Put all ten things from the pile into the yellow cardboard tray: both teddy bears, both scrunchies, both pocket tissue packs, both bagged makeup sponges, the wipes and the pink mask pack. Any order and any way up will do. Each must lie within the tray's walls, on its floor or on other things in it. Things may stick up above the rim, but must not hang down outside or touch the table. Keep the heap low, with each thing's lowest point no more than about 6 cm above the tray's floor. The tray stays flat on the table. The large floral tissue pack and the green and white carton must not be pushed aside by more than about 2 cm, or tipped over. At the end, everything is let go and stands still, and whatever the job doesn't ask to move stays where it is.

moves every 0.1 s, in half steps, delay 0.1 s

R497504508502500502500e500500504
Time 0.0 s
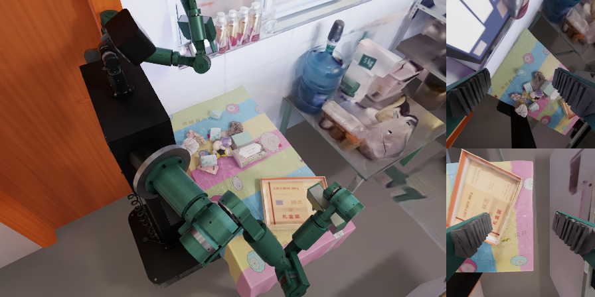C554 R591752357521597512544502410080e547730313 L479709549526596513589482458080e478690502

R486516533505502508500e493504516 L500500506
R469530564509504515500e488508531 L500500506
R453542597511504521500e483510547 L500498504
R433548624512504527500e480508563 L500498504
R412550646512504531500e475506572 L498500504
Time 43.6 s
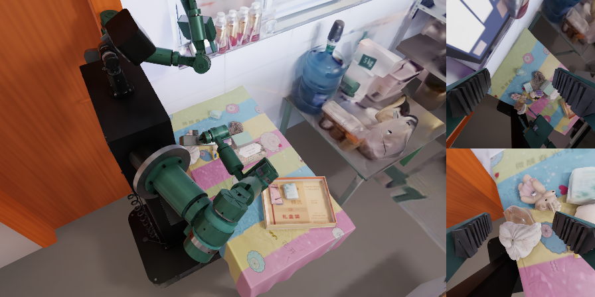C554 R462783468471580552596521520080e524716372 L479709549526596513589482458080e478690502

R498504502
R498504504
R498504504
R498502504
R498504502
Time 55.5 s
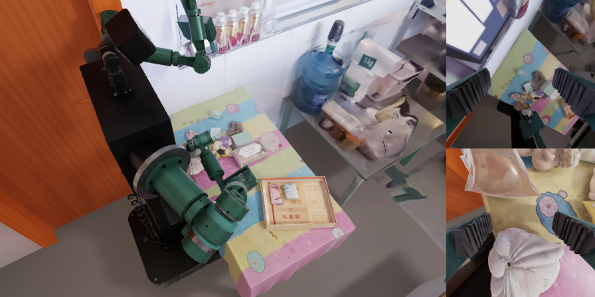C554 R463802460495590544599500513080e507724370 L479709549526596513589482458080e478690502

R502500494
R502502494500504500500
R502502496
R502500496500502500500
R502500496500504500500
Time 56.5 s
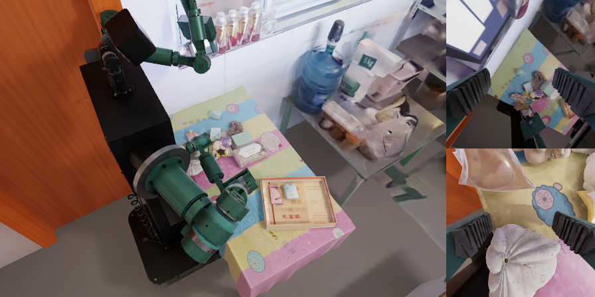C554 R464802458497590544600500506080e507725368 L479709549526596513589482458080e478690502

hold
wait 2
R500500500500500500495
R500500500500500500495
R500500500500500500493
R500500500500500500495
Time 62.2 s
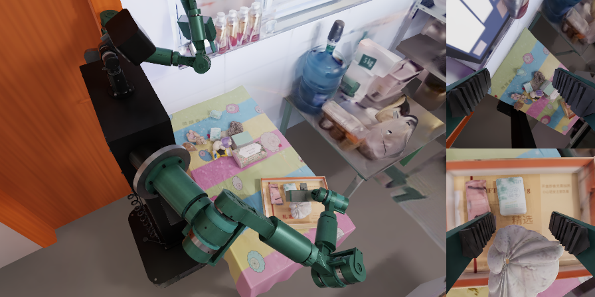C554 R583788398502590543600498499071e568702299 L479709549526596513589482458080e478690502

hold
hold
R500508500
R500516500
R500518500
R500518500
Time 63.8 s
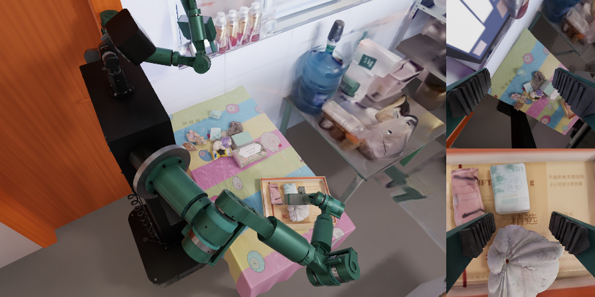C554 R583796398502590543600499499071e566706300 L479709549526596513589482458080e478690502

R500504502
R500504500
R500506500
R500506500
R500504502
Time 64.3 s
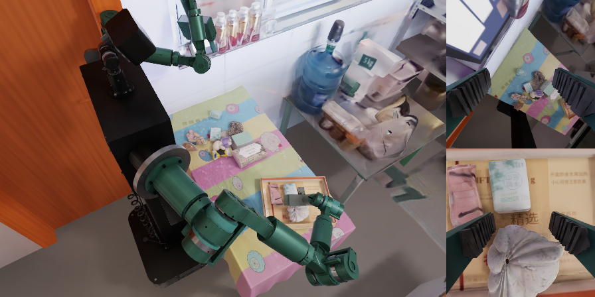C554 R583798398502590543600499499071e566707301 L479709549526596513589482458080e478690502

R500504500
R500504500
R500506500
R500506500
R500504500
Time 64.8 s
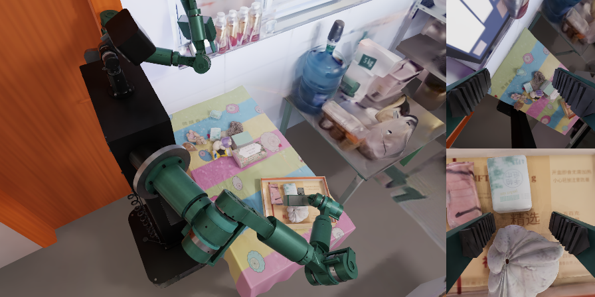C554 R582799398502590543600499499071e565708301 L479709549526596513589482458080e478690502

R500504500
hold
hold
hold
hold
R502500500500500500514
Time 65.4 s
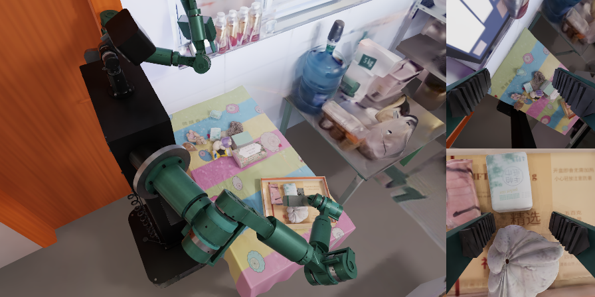C554 R582800398502590543600499499071e565708301 L479709549526596513589482458080e478690502

R500500500500500500509
R500500500500500500505
hold
hold
hold
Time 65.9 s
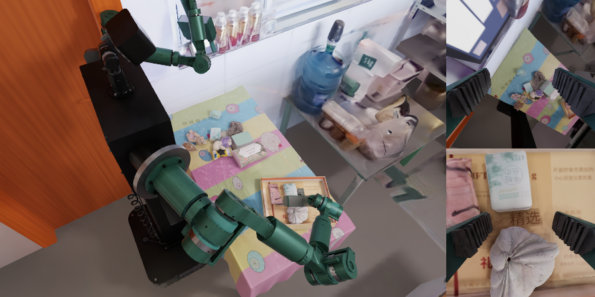C554 R583800398502590543600498499080e566706300 L479709549526596513589482458080e478690502

R501478490
R500454478
R492436471
R482424471
R461428483
R442436496
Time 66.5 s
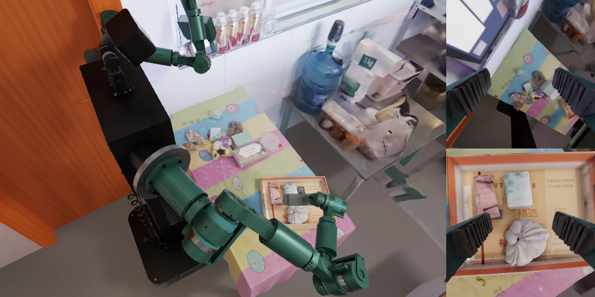C554 R578784392502590543600499499080e569700294 L479709549526596513589482458080e478690502

R432440503
R432442503
R434442503
R433440505
R462466503
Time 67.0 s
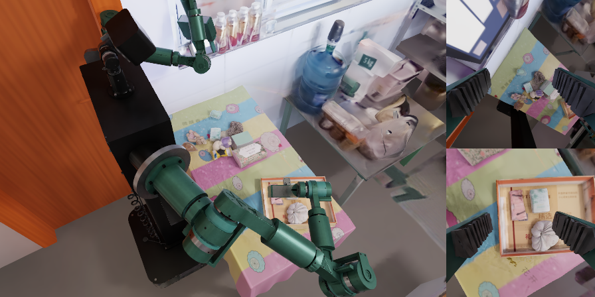C554 R559768393502590543600499499080e570695292 L479709549526596513589482458080e478690502

R490490503
R500500500
hold
hold
L504498502e500500500
L512490507504504498500e500498502
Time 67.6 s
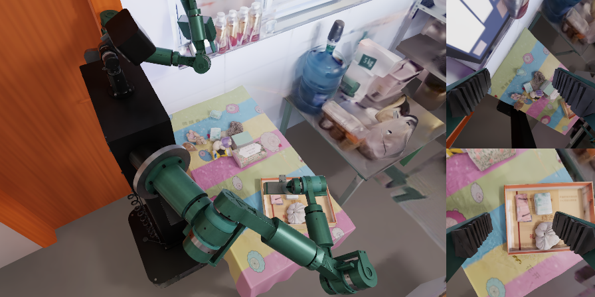C554 R557766394502590543600499499080e571695294 L479709549526596513589482458080e478689502

L521480514510508497500e500498504
L531472520514510497500e499498508
L540462525518514495500e501496510
L552454524523518494500e501496512
L561448522525520494500e501496514
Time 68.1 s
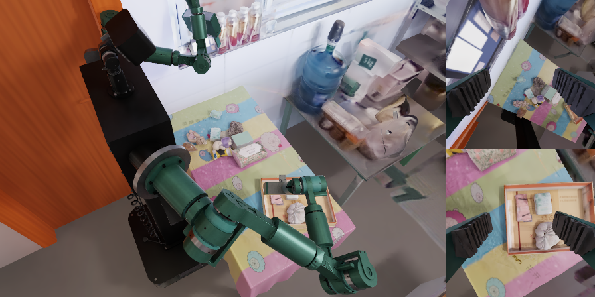C554 R557766394502590543600499499080e571695294 L489700554532592523583485446080e478689504

L567442517526524496500e501492516
L574438509526526496500e501492518
L578438499526528498500e501490518
L583440488526530500500e501490518
L584448476526532502500e501492520
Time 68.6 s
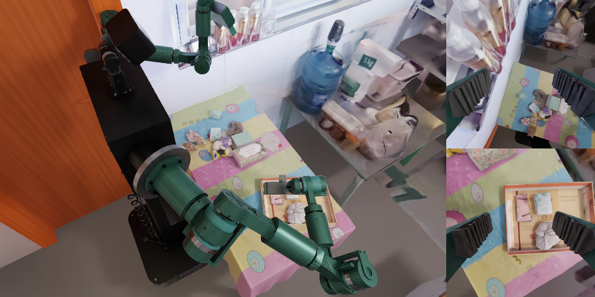C554 R557766394502590543600499499080e571695294 L509684555541584536567499425080e479686509

L583458466524532504500e499492520
L579470455522532508500e499490520
L574482449519530511500e501488520
L568498445515530515500e499488520
L560514440513528517500e499490520
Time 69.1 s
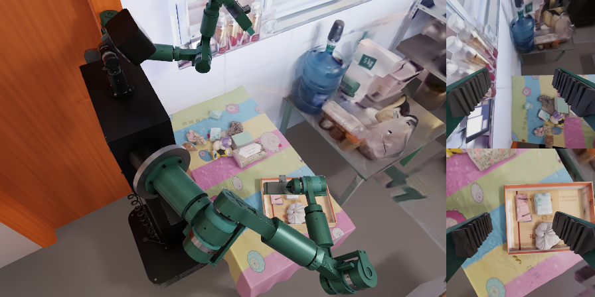C554 R557766394502590543600499499080e571695294 L529678543546580538542518411080e479684514

L548528441511524519500e499490518
L538542445508520523500e499490518
L526554450504518526500e499490516
L515560457502514526500e499490516
L507562464500508526500e499490514
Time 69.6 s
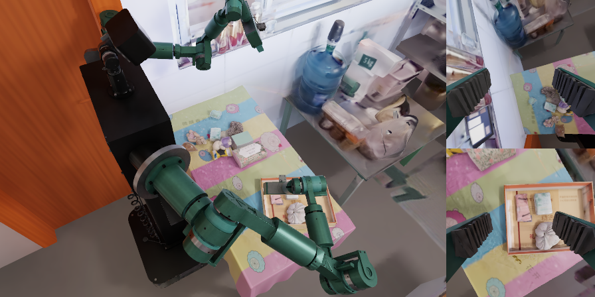C554 R557766394502590543600499499080e571695294 L538689529535587536520530407080e478681518

L498564470498506526500e499490512
L492562475498504526500e499492512
L485560481498500524500e499492512
L483554485496498522500e499494510
L481548489497496520500e499494508
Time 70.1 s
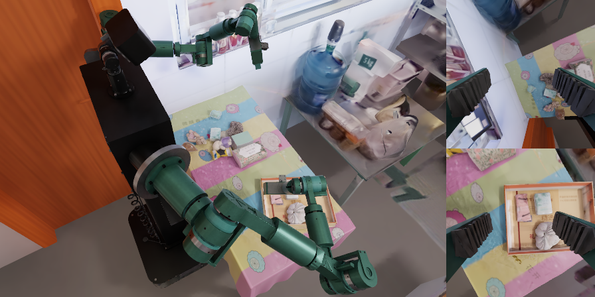C554 R557766394502590543600499499080e571695294 L536704523517593534511532406080e478679521

L482538493497496516500e499496508
L484530497497496512500e500498506
L488522497499496508500e500498504
L494512498e500498502
L498504500e500498500
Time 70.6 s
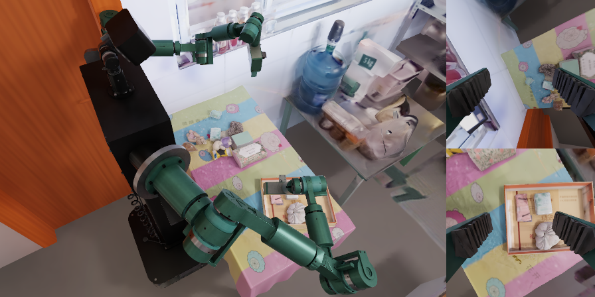C554 R557766394502590543600499499080e571695294 L532712521505594533511532406080e478678523

hold
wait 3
L502500498500502502500e500498500
L509500493500510500500e500496500
L515500485500518498500e500498502
L522500475502528498500e500494500
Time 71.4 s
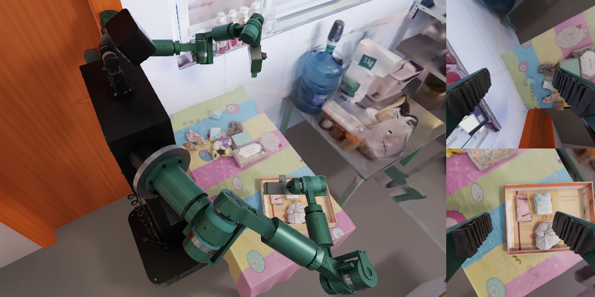C554 R557766394502590543600499499080e571695294 L533712521506594532506532405080e478678523

L528502468504536498500e502492500
L533504458504544498500e502490502
L534506450506552498500e502490502
L532510440508558501500e502490502
L529518432508564503500e502488502
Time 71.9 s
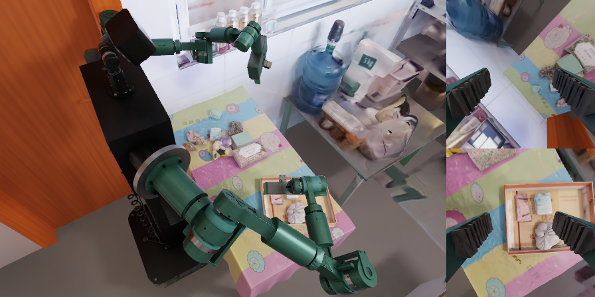C554 R557766394502590543600499499080e571695294 L542714508522593530464537414080e478675523

L521524425510570505500e502488504
L514532421512572507500e502488502
L504544414511576509500e502488502
L490554413513578511500e502488504
L474566416513578513500e502486502
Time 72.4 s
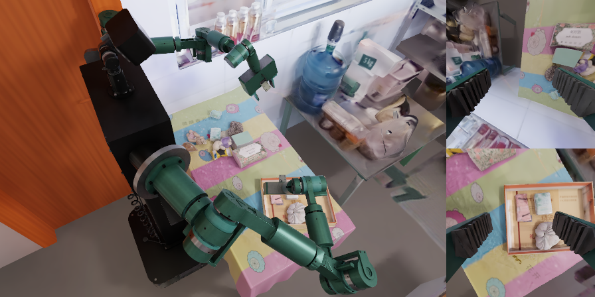C554 R557766394502590543600499499080e571695294 L544724486534592520416539463080e478672524

L460576419513580517500e502486502
L445584428513580521500e502488502
L432590437510576523500e502488500
L417596448508574525500e502488502
L404598461506570526500e502490502
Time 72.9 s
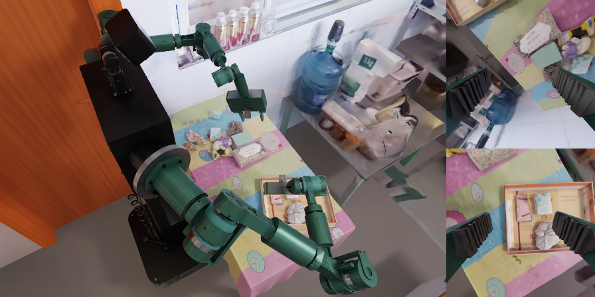C554 R557766394502590543600499499080e571695294 L528747467525597506409521535080e479669524

L396596473504566528500e502490502
L389592484502562528500e502490502
L384586496498556530500e500492504
L383576508496550530500e500492504
L387566514496544528500e500492502
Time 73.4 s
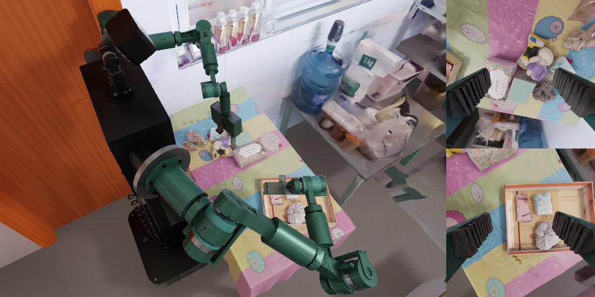C554 R557766394502590543600499499080e571695294 L498771464499600499440501580080e479667525

L390558518494538526500e502494500
L396550521492532524500e500494502
L406540523492528522500e500494502
L416530524493524520500e500496502
L426522523495518518500e500496502
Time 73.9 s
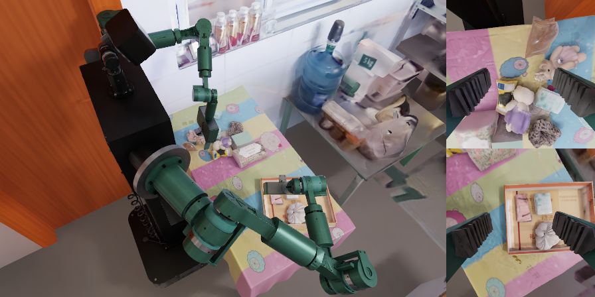C554 R557766394502590543600499499080e571695294 L471783469477597496468496595080e479666526

L440518520495514514500e500498500
L453514515495510510500e500498502
L467508512495506508500e500498502
L483504507e500498500
L498502504e500498500
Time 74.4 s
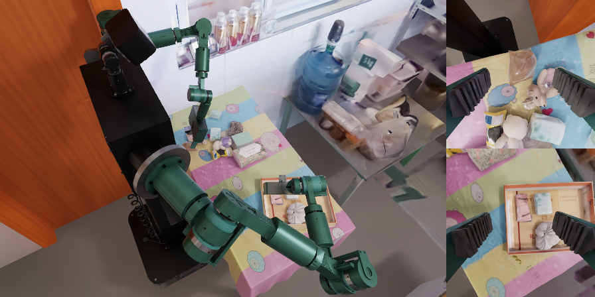C554 R557766394502590543600499499080e571695294 L459786473468594494477498597080e479666526

hold
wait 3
L498508500500498500494
L494516500500496500494
L496516500
L494518500500496502500
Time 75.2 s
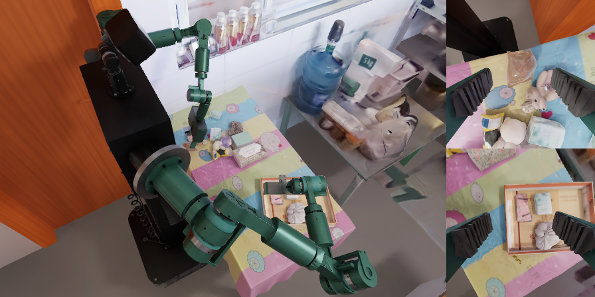C554 R557766394502590543600499499080e571695294 L459788473468594494475498597075e479667526

L494518500
L494516500500496502500
L494516500
L494516500
L494516500
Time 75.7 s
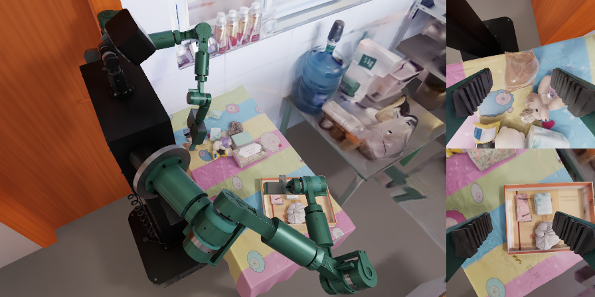C554 R557766394502590543600499499080e571695294 L457792473467594493472498596075e479670526

L494516498
L494516498
L496514500
L498510500
L498508500
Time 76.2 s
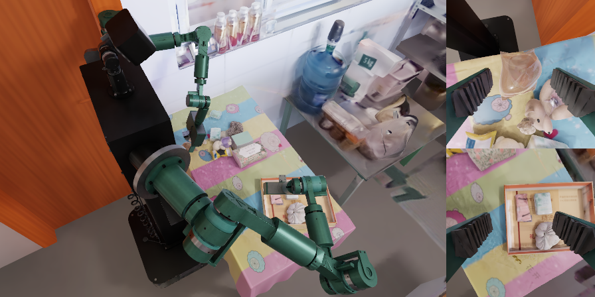C554 R557766394502590543600499499080e571695294 L456796473467594493472497596075e478673525

L496510500
L496510500
L498508498
L498508500
L498506500
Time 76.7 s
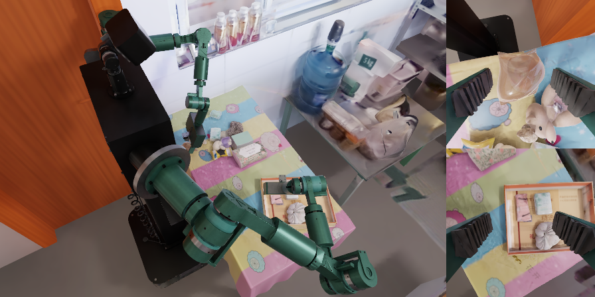C554 R557766394502590543600499499080e571695294 L455798473467594493472498596075e478675525

L498506500
L498506500
L498504500
L500504500
L500506500
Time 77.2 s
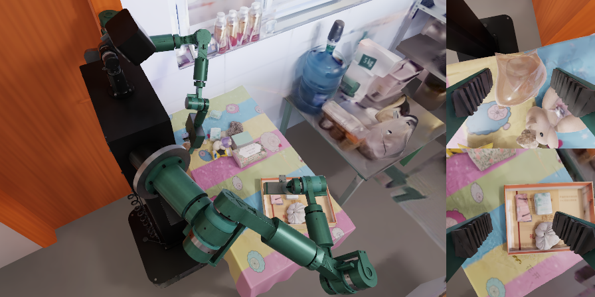C554 R557766394502590543600499499080e571695294 L455799473467594493472497596075e478676524

L498506500
L498504500
L500504500
L500504498
L498504498
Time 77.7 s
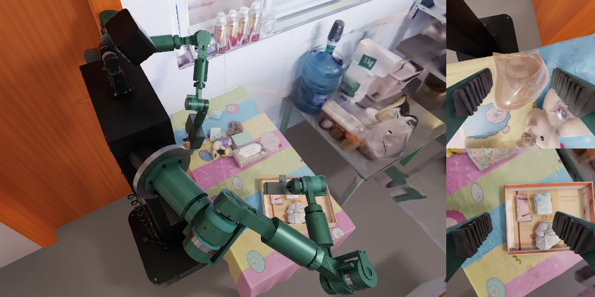C554 R557766394502590543600499499080e571695294 L454801472467594493472497596075e478677524

L498504500
L498504502
L500502500
hold
hold
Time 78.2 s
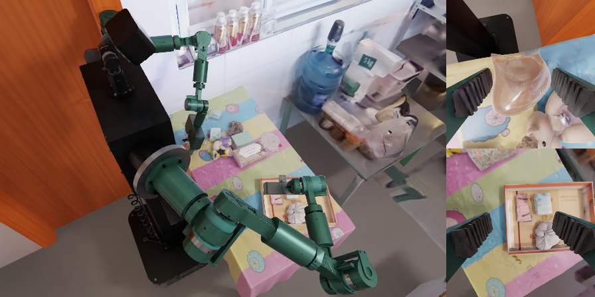C554 R557766394502590543600499499080e571695294 L454801472467594493472497596075e478677524

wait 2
L500502500500498500460
L500502500500500500460
L500500500500500500460
L500500500500500500460
L500500500500500500460
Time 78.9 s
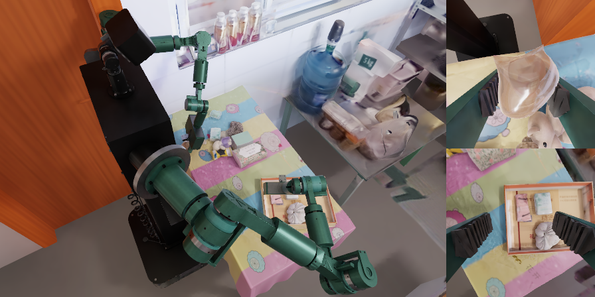C554 R557766394502590543600499499080e571695294 L454802472467594492471498596045e478677524

L500500500500500500460
L500500500500500500460
L510478497
L519454491
L527440490
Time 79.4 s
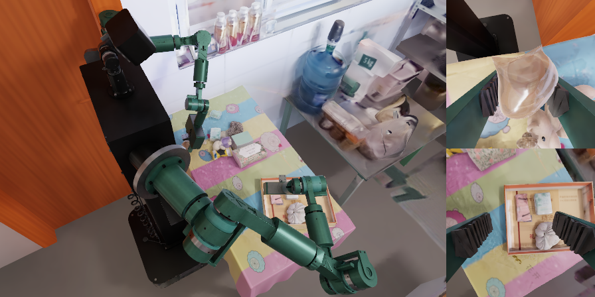C554 R557766394502590543600499499080e571695294 L456798471467594492471497596044e478674524

L529436490
L533438486
L533440482
L519464489
L506490496
